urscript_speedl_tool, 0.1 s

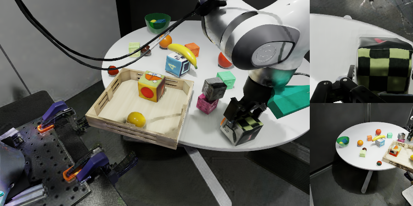R 262 434 357, -1 100 0, -93 0 -37, 88. Camera 498, 0 70 71, 100 0 0

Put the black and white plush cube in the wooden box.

speedl(in_tool([0.001, 0.004, 0.028, 0.00, 0.00, 0.00]), a=5)
rq_move(0)
